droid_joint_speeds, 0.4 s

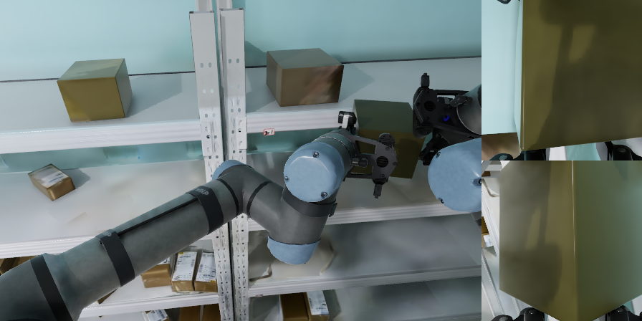R joints -74 -58 -92 -79 82 -70, 399 -359 350, 66 5 -75, 75 -14 65, 48. L joints -137 -90 -92 -18 108 78, 422 -219 348, 84 -43 -32, -33 6 -94, 47. Camera -181 -5 696, 83 4 -55, 3 -100 -2

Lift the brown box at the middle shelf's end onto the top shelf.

[-0.01, -0.08, 0.21, -0.13, 0.01, -0.01, 0.46, -0.01, -0.01, 0.17, -0.16, 0.01, 0.00, 0.47]
